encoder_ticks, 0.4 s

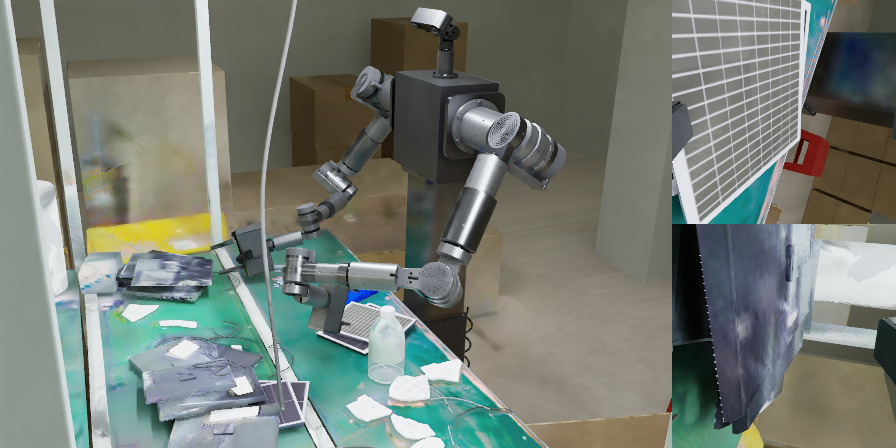R joints 120 -70 -142 -86 -39 58 -12, 582 -307 81, 95 -19 -23, 23 -1 97, 80. L joints -124 -75 141 -71 -93 97 10, 338 179 107, -66 -55 -51, -39 -33 86, 80. Camera 951 1735 944, -32 -88 -34, -94 35 0
3409,1250,430,1068,1602,2712,1916,80,639,1195,3650,1237,991,3156,2158,80

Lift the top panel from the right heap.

3425,1247,430,1095,1608,2697,1922,80,639,1195,3650,1237,991,3156,2158,80
